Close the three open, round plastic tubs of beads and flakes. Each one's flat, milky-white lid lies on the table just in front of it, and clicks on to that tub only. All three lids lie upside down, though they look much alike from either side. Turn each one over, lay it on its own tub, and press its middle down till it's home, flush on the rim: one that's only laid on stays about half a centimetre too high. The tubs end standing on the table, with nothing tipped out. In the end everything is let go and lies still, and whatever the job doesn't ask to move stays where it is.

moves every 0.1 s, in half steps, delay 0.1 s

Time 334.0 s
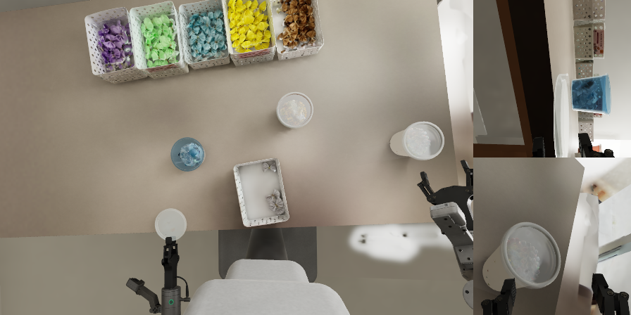C583 R595668246498547588570438534072e570622113 L421713189492519598499402519033e429621108

L502498506500500498468
L500498504500500498479
L500500500500500498492
L500494502500500502493
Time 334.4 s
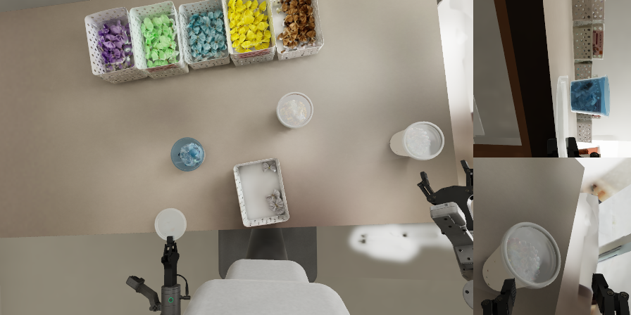C583 R595668246498547588570438534072e570622113 L421713190492518598498402518008e429621108

L500486504500500506493
L500472508497504514493
L501464512497506518493
L501462514499508526494
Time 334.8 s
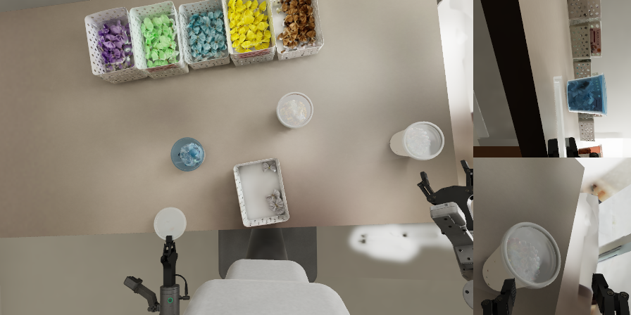C583 R595668246498547588570438534072e570622113 L421708191493519598507402519007e428617106

L501464514498510532494
L501468514498512536494
L503470514498512536494
L503470514498512536494
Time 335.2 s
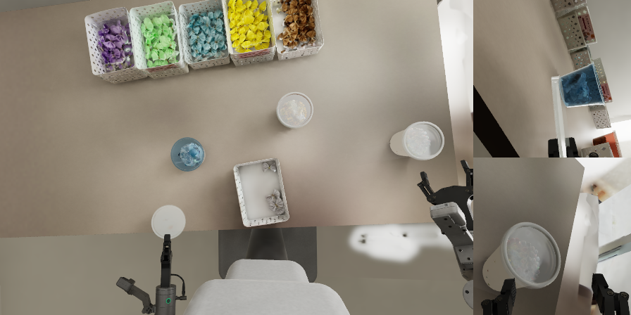C583 R595668246498547588570438534072e570622113 L422702194497519598533407519007e428612105

L503470514498514536494
L501470514500514536494
L501470514500512536494
L503472514500512536494
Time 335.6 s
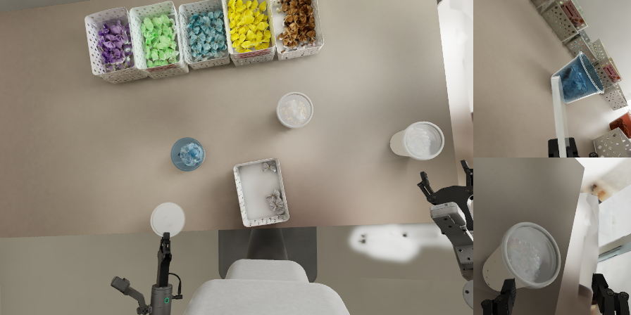C583 R595668246498547588570438534072e570622113 L423697197501519598557420515007e427608103

L503470514500514536494
L501470514500514536494
L501470514502512536494
L503470514502512536494
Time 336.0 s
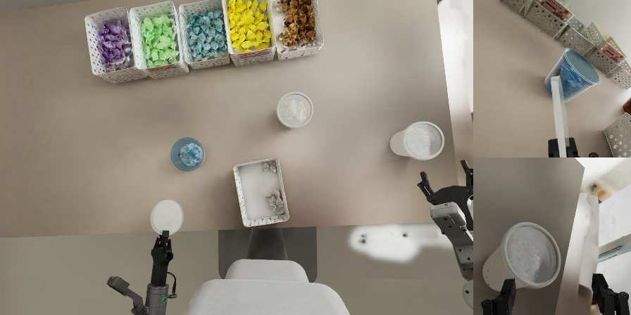C583 R595668246498547588570438534072e570622113 L424691200506520598578438508007e427604103

L503470514502512536494
L501470514502512536494e520484493
L501470514504512536494e524486493
L499470516504512538494
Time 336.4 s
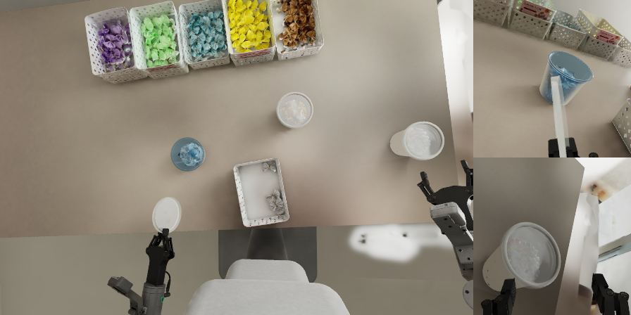C583 R595668246498547588570438534072e570622113 L426686203510520597592460499007e429601102

L499472518504512536495
L501474526504512536494
L504480532504512536494
L506484540506512536494
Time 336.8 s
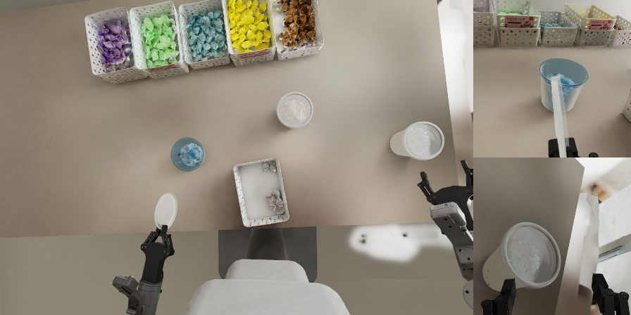C583 R595668246498547588570438534072e570622113 L427681207515521597598486488007e433601101

L506488546506512536494
L506488548508512536494
L508486548508512534494e500526506
L508488550508512534494e490524506
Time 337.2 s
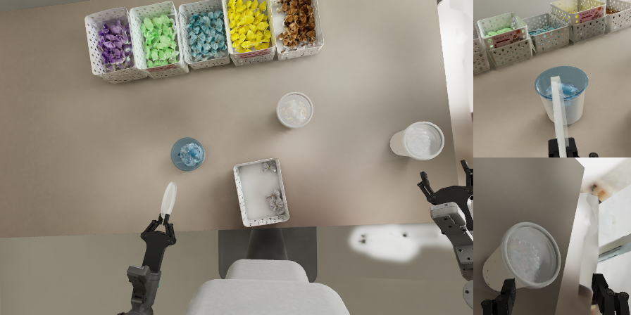C583 R595668246498547588570438534072e570622113 L429680216518522596597513479007e437605102

L512488549508514534494
L510486549508512534494
L508486550508512536494
L508486550510512537494e475528511
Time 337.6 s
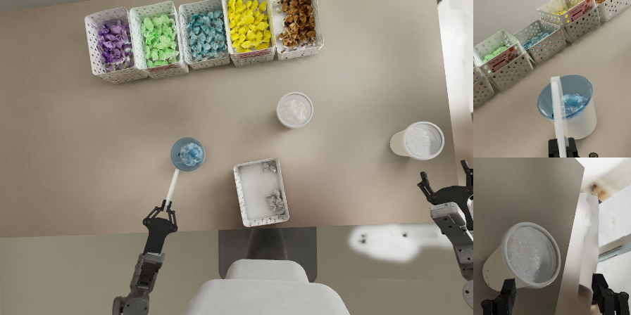C583 R595668246498547588570438534072e570622113 L432679225523523595587538470007e436611103

L508488548510512535494e463526510
L514494539508514532494
L508498536510514535494
L504502532510514535494e477528515
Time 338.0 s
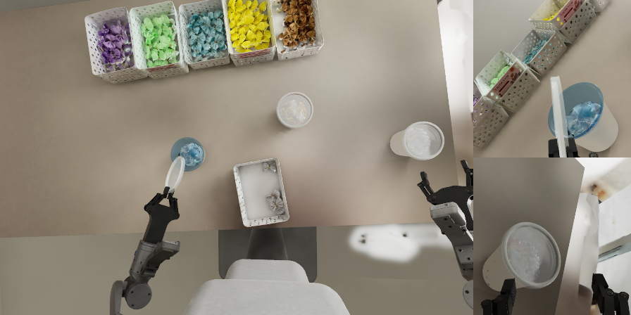C583 R595668246498547588570438534072e570622113 L434678233526523594571561465007e433617106

L503506528510512535494e469524515
L507510522510512533495
L505510520509512528494
L503506516507508520494
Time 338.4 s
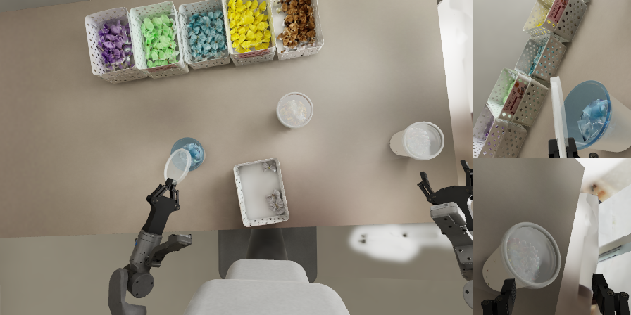C583 R595668246498547588570438534072e570622113 L435680237529523593551578465007e430622108

L501502514507506518494
L501504514507508518494e478510509
L501506514507508518495e473510511
L504506508503506512495
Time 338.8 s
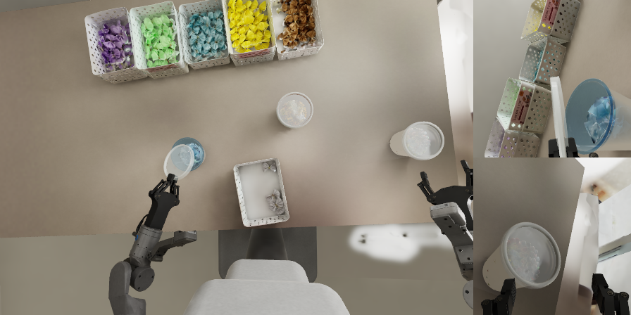C583 R595668246498547588570438534072e570622113 L435681240531522592538586466007e428624110

L502504508502504510495
L502504508503504512495
L502500506504502506495
hold
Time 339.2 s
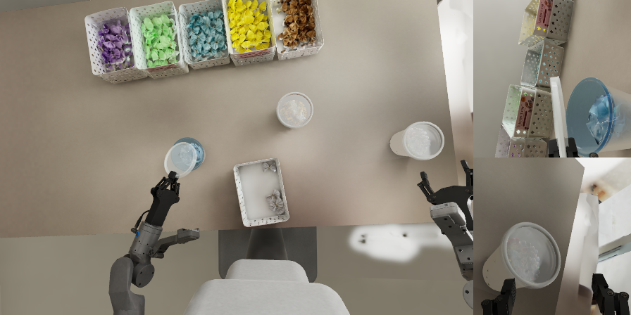C583 R595668246498547588570438534072e570622113 L436681241532523592532589467007e426626111

hold
hold
L500502504504502506495
L500506504505504512495
L502512506509506522495
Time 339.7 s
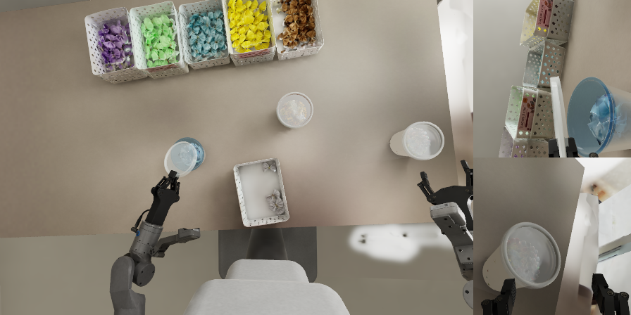C583 R595668246498547588570438534072e570622113 L436682242533522592527591468007e426627112

L504516510513508529495
L503516512513510529495
L504516510513510529495
L502516510513508527495
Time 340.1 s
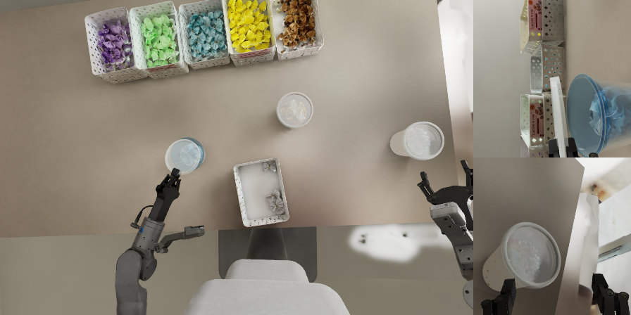C583 R595668246498547588570438534072e570622113 L437685243534521592505597476007e425630114

L502518510513508525495
L502516506507504514495
L502518504502502506495
L502514502
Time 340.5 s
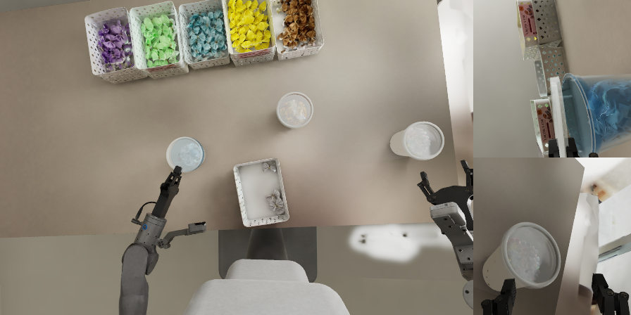C583 R595668246498547588570438534072e570622113 L437688245535520591493598481007e423632116

L500510502
L500504502500500500514
L500502502500500500508
L500500500500500500505
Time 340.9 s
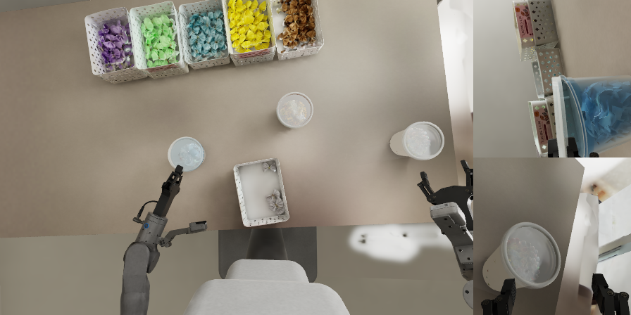C583 R595668246498547588570438534072e570622113 L437689245535520591493598482015e423633117

hold
hold
hold
L496502494
L495502488
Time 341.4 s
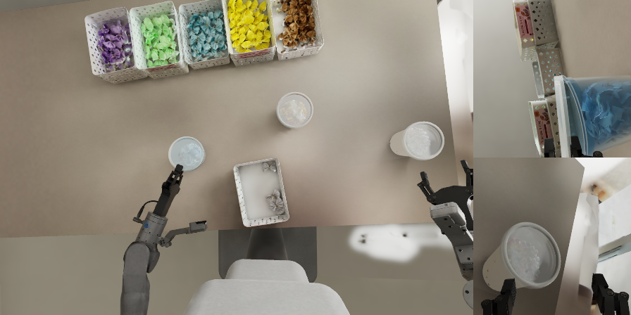C583 R595668246498547588570438534072e570622113 L437689245535519591493598482014e423633116

L491502476
L487502469
L489492475490498496500
L493482484480496489500
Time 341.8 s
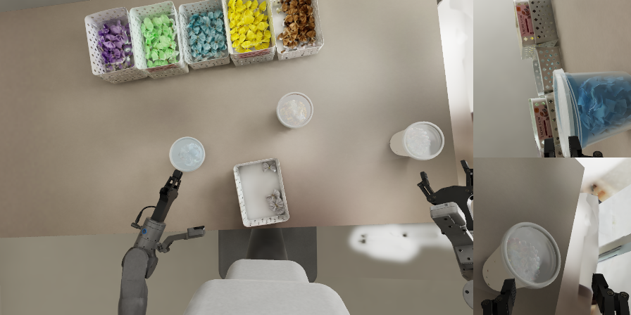C583 R595668246498547588570438534072e570622113 L435690240535522591495598479014e423630114

L502472500475494483500
L506474508473492479500
L511480521475490477495e498498500
L513490527473490477495e496510508
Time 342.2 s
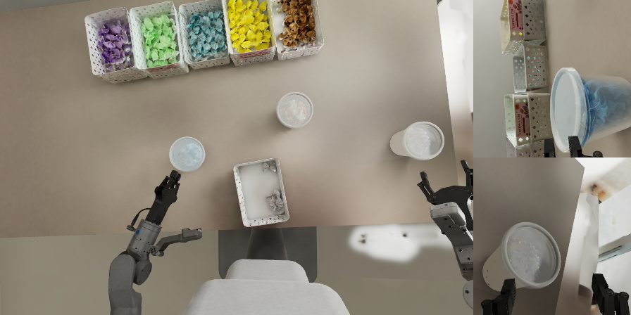C583 R595668246498547588570438534072e570622113 L435686241533534588512591460012e424627112

L514494533473488477495
L514490535477486477500
L514494535477486477494
L514498535475484479500
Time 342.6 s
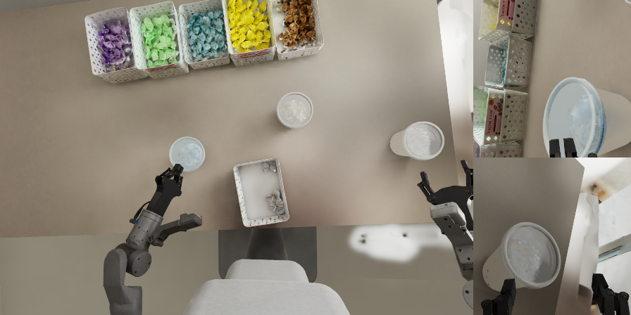C583 R595668246498547588570438534072e570622113 L438686247532546583531577445001e424632115

L512506537473484481500
L514512537473484483500
L509504526484490491500
L509504522490492492500
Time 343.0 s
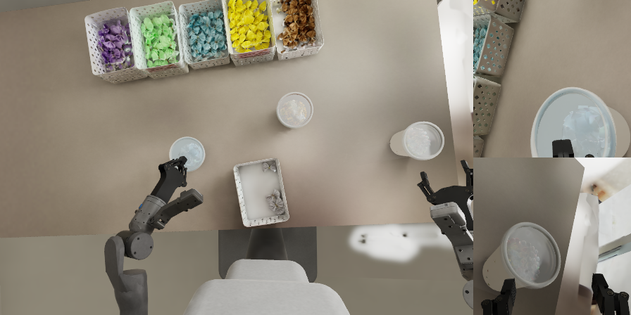C583 R595668246498547588570438534072e570622113 L440689253529558576545562436000e425640122

L505514518486492491500
L505510516490494494500
L504508510
L502514502
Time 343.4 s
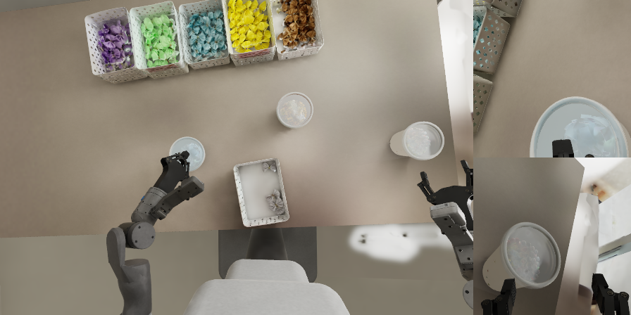C583 R595668246498547588570438534072e570622113 L441691255529561574550556434000e426644125

L500510500
L498510498
L498514496
L496514494
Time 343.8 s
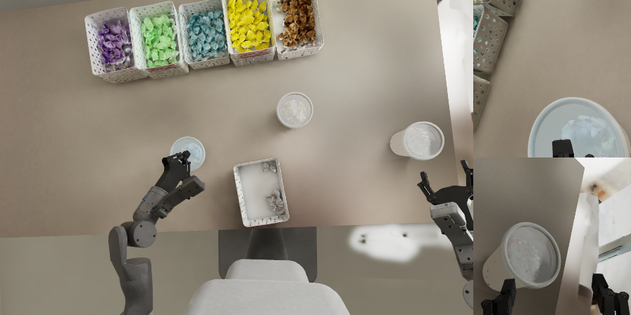C583 R595668246498547588570438534072e570622113 L441693255529561574550556434000e426644126

L496514492
L496514492
L496516490
L496514492
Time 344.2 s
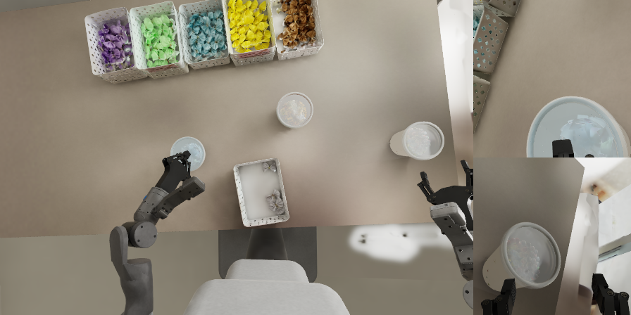C583 R595668246498547588570438534072e570622113 L441693255529560575550557435000e426644125

L496514492
L496514492
L496514492
L496514492
L496514492
L496514492
L496514492
L496514492
L496514492
L496514492
L496514492
L496514492
L498506494
L498500496
L496476492506498496514
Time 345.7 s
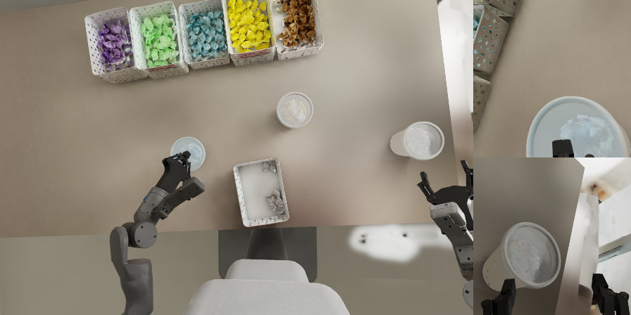C583 R595668246498547588570438534072e570622113 L441693255529560574550556434000e427642124

L494456490516498493508
L486444467522500491531
L477444447524500491524
L469452430522498493540e501410432
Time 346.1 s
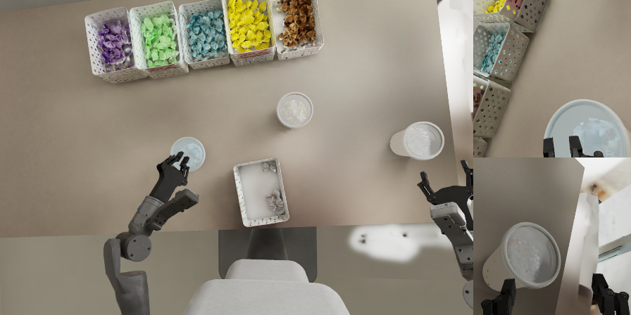C583 R595668246498547588570438534072e570622113 L439682250533546583554563444029e428634117

L467456426520498493533e497406440
L477472441512500497533
L482486459506500498518
L491492480504500498509
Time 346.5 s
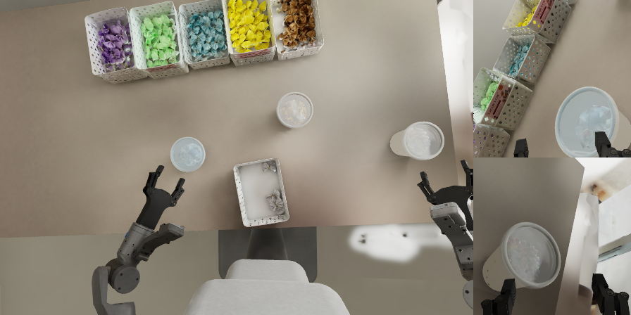C583 R595668246498547588570438534072e570622113 L435675239534534587557566452070e429622108

L494500492
hold
hold
hold
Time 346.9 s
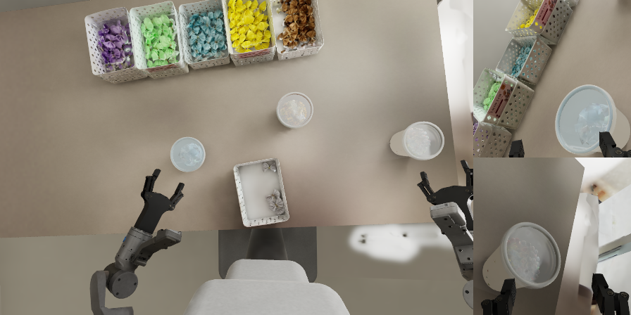C583 R595668246498547588570438534072e570622113 L434675238534534588557566452072e429620107

hold
hold
hold
hold
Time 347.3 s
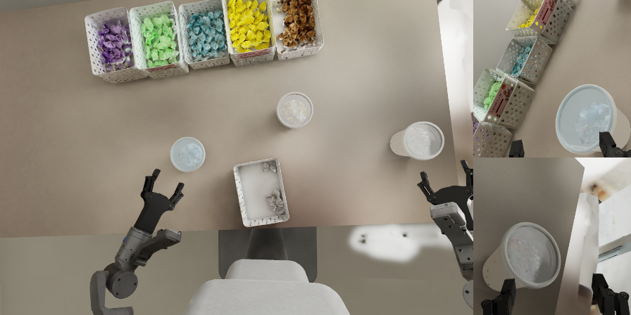C583 R595668246498547588570438534072e570622113 L434675238534534588557566452072e429620107

hold
hold
hold
hold
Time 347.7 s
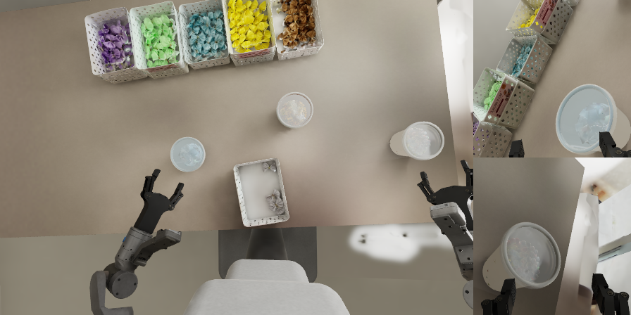C583 R595668246498547588570438534072e570622113 L434675238534534588557566452072e429620107

hold
hold
hold
hold
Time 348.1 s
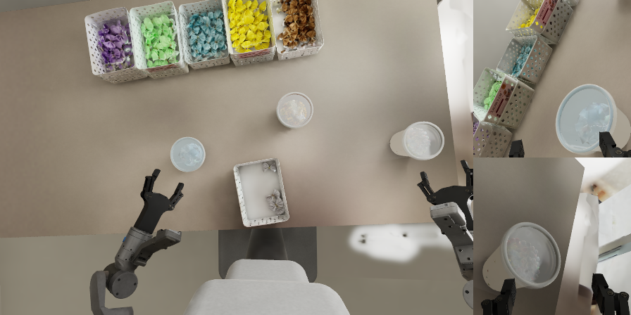C583 R595668246498547588570438534072e570622113 L434675238534534588557566452072e430620107

done
